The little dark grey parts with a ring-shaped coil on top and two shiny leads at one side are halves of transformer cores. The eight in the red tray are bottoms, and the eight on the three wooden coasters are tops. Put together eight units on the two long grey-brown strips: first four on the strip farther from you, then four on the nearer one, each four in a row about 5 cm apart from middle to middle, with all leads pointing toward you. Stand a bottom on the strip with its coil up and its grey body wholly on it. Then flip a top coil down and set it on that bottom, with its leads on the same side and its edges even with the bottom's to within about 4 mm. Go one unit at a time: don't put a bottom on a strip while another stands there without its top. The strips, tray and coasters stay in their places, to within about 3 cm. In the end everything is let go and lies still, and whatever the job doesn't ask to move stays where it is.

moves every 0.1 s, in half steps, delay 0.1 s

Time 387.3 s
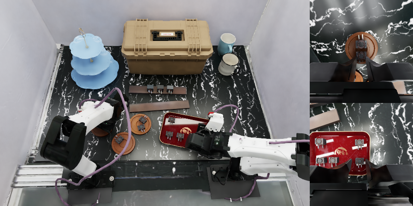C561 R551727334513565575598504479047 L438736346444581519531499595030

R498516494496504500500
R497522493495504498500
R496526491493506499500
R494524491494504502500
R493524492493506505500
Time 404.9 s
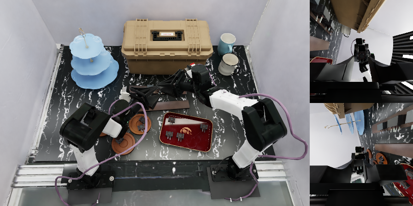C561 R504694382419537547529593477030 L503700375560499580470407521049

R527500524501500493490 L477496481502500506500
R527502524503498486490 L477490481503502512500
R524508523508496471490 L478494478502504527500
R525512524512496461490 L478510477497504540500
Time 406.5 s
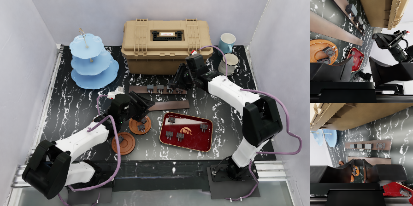C561 R518707394462570560585552493030 L493712360546553571548418530054

R546538529515500436490 L465536473489500563500
R548536528515500436490 L464534474490500562500
R547532526515500436490 L464534476490500562500
R545526527515502436490 L462538476489500563500
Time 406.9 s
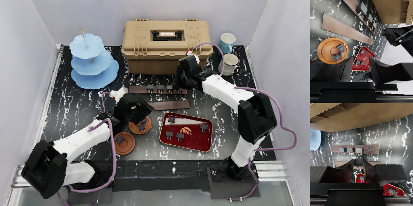C561 R522713396481573565596529496030 L491715355533566568569434531054

R539524523513502445490 L460542475487498565500
R534520521512502454490 L459542478487498564500
R528516517508502467490 L461534483490496551500
R522514513506502476490 L461528488492496544500
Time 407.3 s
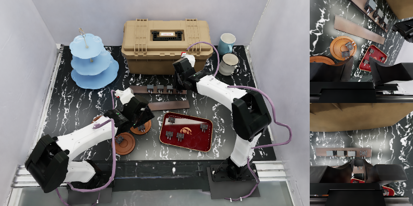C561 R525717398495572569599510497030 L488719351517575564584455531054

R515516511504502483490 L463524489494496539500
R510520509501500487490 L470520489494496539500
R507524508500500489490 L475518491495496536500
R508530503498500490490 L476512494496496527500
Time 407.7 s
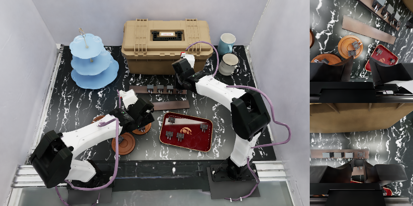C561 R526717399497571570600507497030 L486722349506578562590469531054

R508532503498500490490 L476508499497494520500
R509530501498500490490 L477504503499494513500
R510526503498500490490 L483502505500496511500
R509520501498500490490 L487500505499496509500
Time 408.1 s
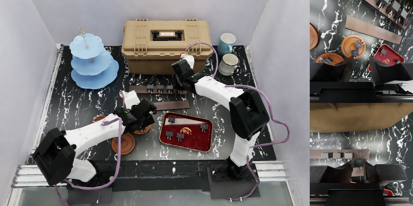C561 R526719399497571570600507497030 L484723348502579561591473531054

R508518503498500490490 L487502505499496509500
R509518501498500490490 L489502504499496509500
R509518501498500490490 L491504504500496506500
R507514501499500492490 L494502500
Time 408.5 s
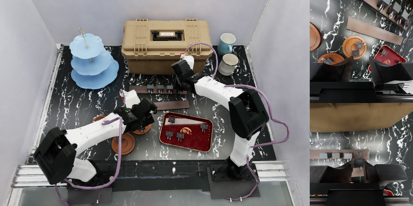C561 R526720399499571570600505497030 L483723349498579561592477532054

R504508500500500494490 L496500501
hold
hold
hold
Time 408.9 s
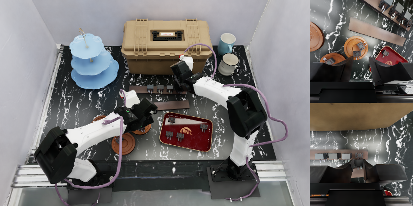C561 R527721399501571570600502497030 L482723349497579562592478533054

hold
hold
R501506513504502500490 L499502496497500510500
R501512523506504500490 L497506493496502521500
R501512523506504500490 L497506493497502519500
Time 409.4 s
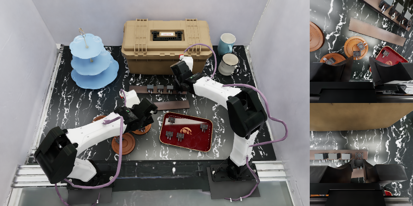C561 R527722400501571571600502497030 L482723349495579561592480533054

R503516525506504500490 L492516486495502526500
R503510525507504501490 L483522483494502528500
R503504525508504503490 L486520486495500526500
R506506519505504502490 L487522490497500519500
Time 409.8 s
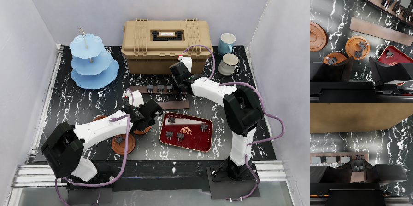C561 R526725402502569572600501496030 L482725348487579560595492531054

R508508514 L488518492498498512500
R509508511 L491518495500498506500
R511506511 L493516494
R512508508 L493520494
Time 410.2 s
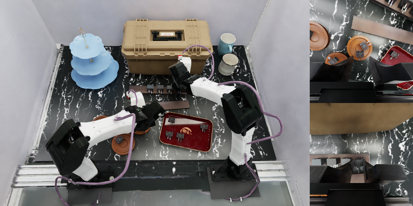C561 R526725403502569573600502496030 L481727348484579559595495532054

R513510506 L493526494
R511510506 L493524494
R512510504 L493524492
R511506506 L492520490
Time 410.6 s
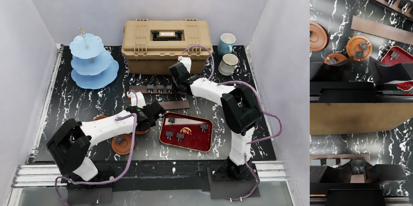C561 R525726403502569573600502496030 L482727348484579560595495532054

R513504506 L490518491
R513504506 L490520491
R513504506 L490520491
R510504503 L492516490
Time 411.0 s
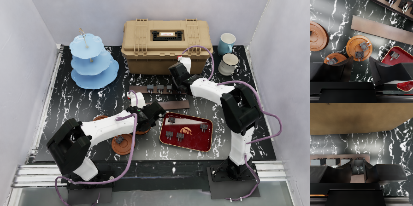C561 R526726403502568573600502496030 L481729348484579559595496532054

R508502503 L496508495
R503502501
R500500500
hold
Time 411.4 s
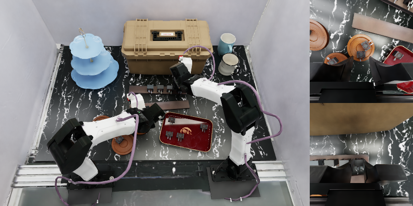C561 R527727404502568573600502495030 L481730347483579559595496532054

hold
hold
R500500500497500499518
R500500500497500499518
R500500500499500498515
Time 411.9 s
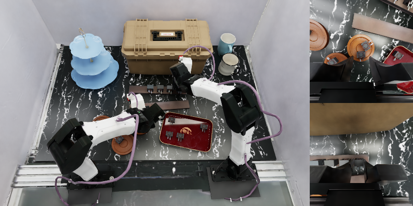C561 R527727404502569573600502495046 L481730347483579559595496532054

hold
R498496501
hold
hold
R501480502503500501500
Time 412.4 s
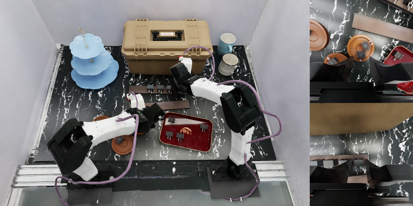C561 R527727404503569573600501494047 L481730347483579559595496532054

R500464504505500502500
R500450504507498501500
R498436505508498503500
R497430503508498503500
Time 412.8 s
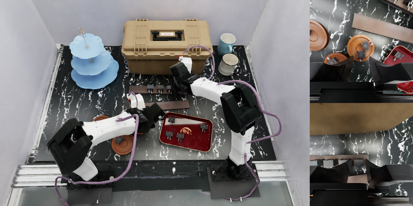C561 R527726404503569572600500495047 L481730347483579559595496532054

R499426503509500505500
R504430490507500506500
R514436475504502505500
R525448449500504504500
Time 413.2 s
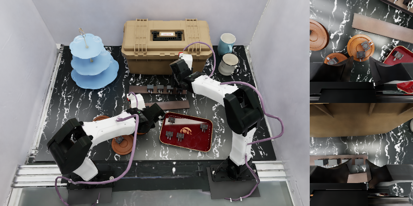C561 R527720404503568573600501495047 L481730347483579559595496532054

R535462426498508505500
R539480424495508504500
R542494416495510504500
R537500416496510506500
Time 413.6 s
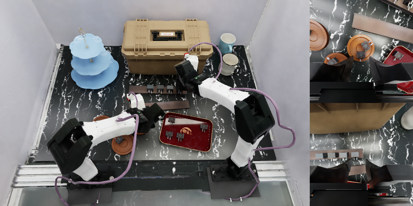C561 R533715396505569572600501493047 L481730347483579559595496532054

R539504404494510507500
R526498425496508506500
R525496428499508507500
R527504422498508505500
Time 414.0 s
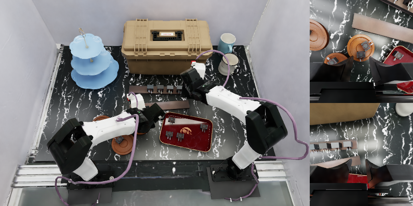C561 R538716385506571571599502489047 L481730347483579559595496532054

R537514405493508505500
R530508423496506506500
R528506426496508506500
R531512421496508506500
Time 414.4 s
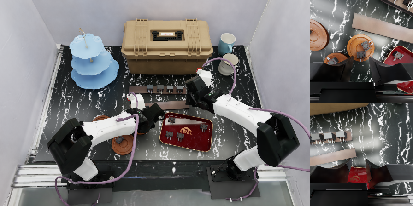C561 R544716375507572569599503487047 L481730347483579559595496532054

R537522405493508503500
R533518420494508502500
R533516426495510504500
R531522432493510503500
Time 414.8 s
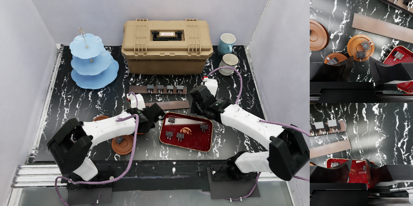C561 R548718364508573568599504484047 L481730347483579559595496532054

R533528426491510504500
R526522440493508503500
R521524451494508502500
R517530457494506500500
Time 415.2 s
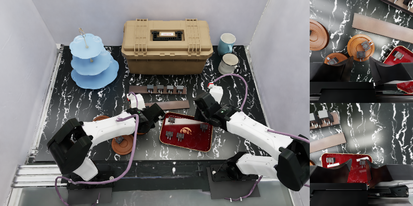C561 R552719357509575566598505481047 L480730347483579559595496532054

R518534458494506500500
R514528466496504500500
R509524475
R506524483
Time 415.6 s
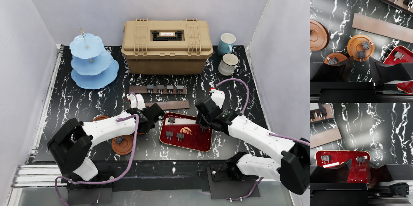C561 R554723353510576564598504480047 L480730347483579559595496532054

R505528485
R503528490
R500528494
R497522497
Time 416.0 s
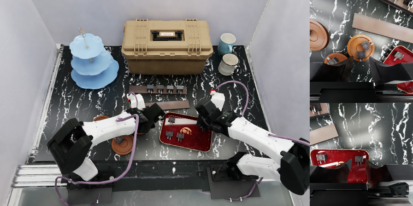C561 R555725352511577563598502480047 L480730347483579559595496532054

R497518497
R497512497
R498510494
R500510494
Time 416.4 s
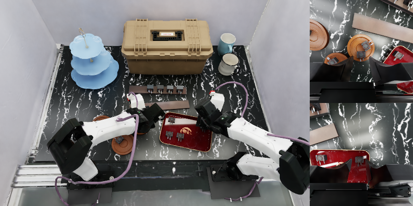C561 R554726352511577563598503480047 L480730347483579559595497532054

R500510494
R499504496
hold
hold
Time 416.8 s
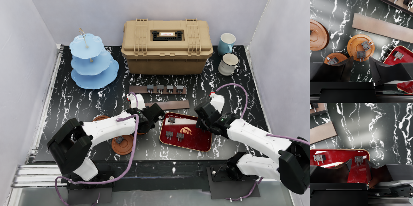C561 R554728351511577563598504479047 L480730347483579559595497532054

hold
hold
hold
hold
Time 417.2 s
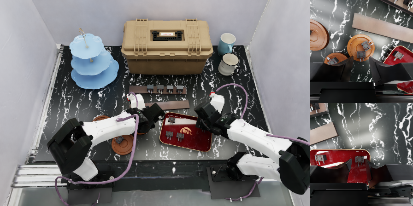C561 R554728351511576564598504479047 L480730347483579559595497532054

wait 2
R501510497496502500500
R500518496493502499500
R500524494491504499500
R498528494490504497500
R498526494491504499500
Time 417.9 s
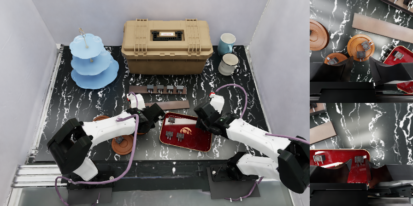C561 R555730351512578562597503477047 L480730347483579559595497532054

R494522496494502500500
R494522496494502500500
R494518496494502500500
R495518498494502500500
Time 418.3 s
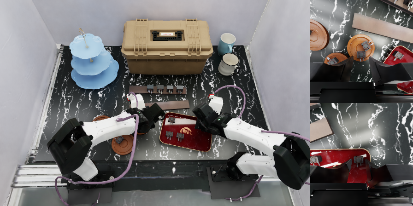C561 R554732351514579560597501476047 L480730347483579559595497532054

R497516497494502500500
R495512498
R497510497
R497508497
